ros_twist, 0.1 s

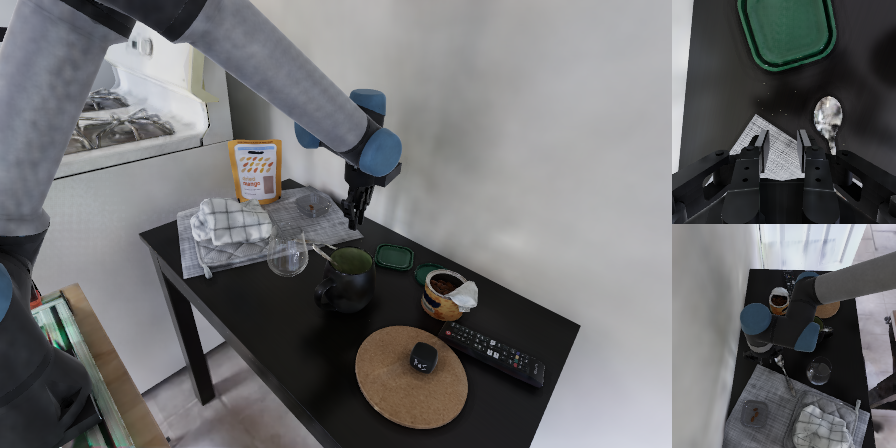R 659 14 69, -1 0 -100, -96 -26 1, 26. Camera 109 -445 515, 61 58 -54, 71 -70 5

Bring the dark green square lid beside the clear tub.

twist: {linear: {x: -0.022, y: -0.250, z: -0.016}, angular: {x: -0.02, y: -0.01, z: 0.60}}
gripper: {position: 0.026}
